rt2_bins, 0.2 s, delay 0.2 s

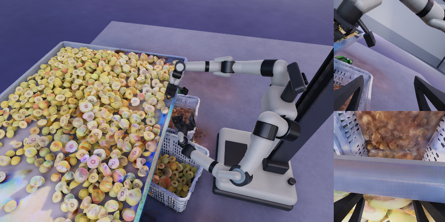R 593 -224 425, 25 -13 -96, 2 99 -12, 61. L 439 -24 477, -5 -98 21, -86 14 48, 69. Camera 381 799 1399, 15 -66 -74, -97 -22 1

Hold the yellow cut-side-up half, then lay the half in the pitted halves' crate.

0 128 128 128 128 128 128 88 128 128 128 128 128 128 56
